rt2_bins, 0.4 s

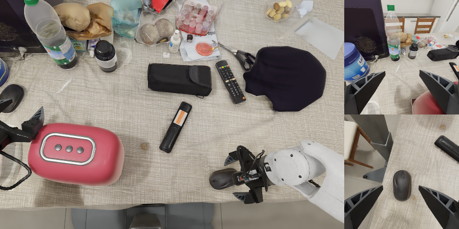R 184 -265 72, -8 33 -94, 97 23 -1, 84. L 363 302 211, 79 -24 -57, -27 -96 3, 90. Camera 154 0 847, 29 -10 -95, -3 -99 10

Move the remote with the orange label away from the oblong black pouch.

0 134 135 136 127 127 120 56 128 128 128 128 128 128 0
